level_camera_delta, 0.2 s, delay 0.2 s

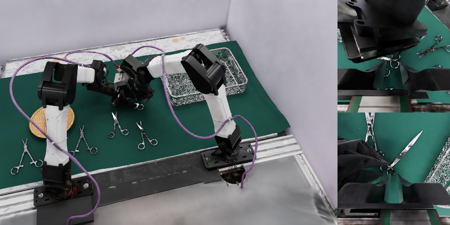R -115 973 834, -20 90 39, 90 1 45, 21. L -153 978 836, 94 35 -6, -7 2 -100, 43. Camera 1008, 0 78 62, 100 0 0

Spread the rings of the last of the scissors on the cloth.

R504520499499499498501 L498515492497500502501
